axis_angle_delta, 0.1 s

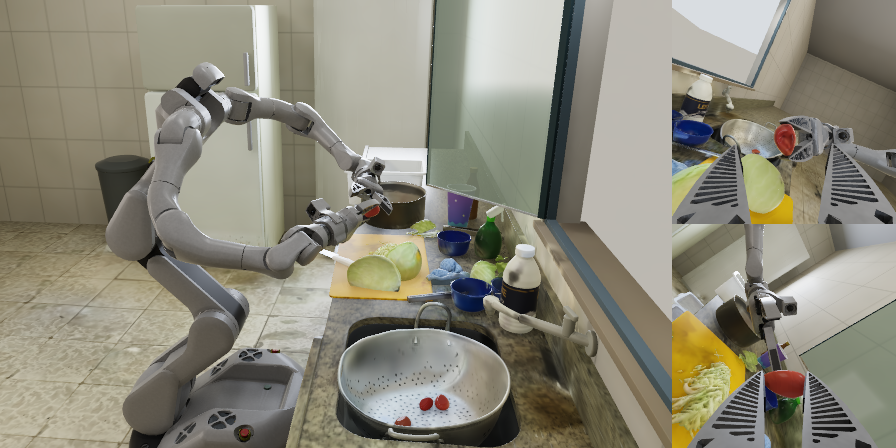R 526 -139 369, 47 88 -2, 47 -23 85, 52. L 525 -68 370, 12 -99 -2, -89 -12 44, 117. Camera 604 -1763 920, -10 93 -34, 99 11 0

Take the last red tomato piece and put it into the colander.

right position: -0.5 -2.9 -1.0; rotation: 0.24 0.57 -0.78 4.1; gripper: 5.2
left position: 0.2 1.6 0.4; rotation: 0.70 -0.55 -0.45 6.0; gripper: 11.8
